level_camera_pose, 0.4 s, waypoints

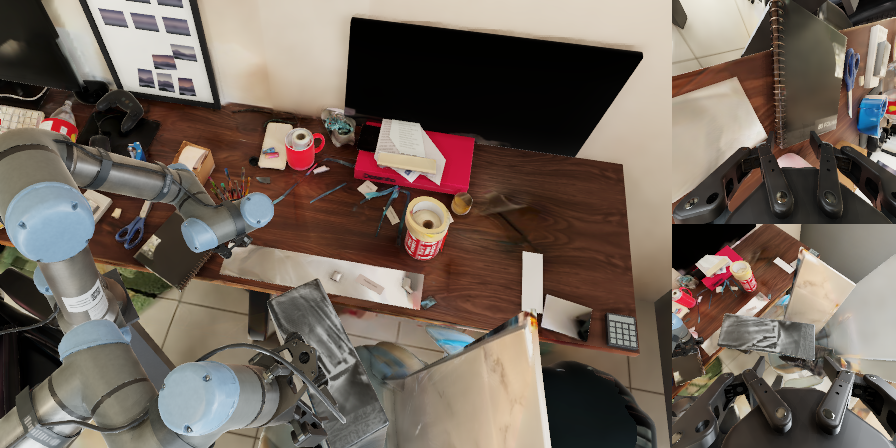R -41 885 210, 36 91 22, 54 -1 -84, 87. L -306 1289 737, -46 84 29, -71 -54 45, 56. Camera 1326, 0 86 51, 100 0 0
R490721302536591522554499416087 L423822434454584529429446545056

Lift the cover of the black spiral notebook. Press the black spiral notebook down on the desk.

L424822433458587527427450546056
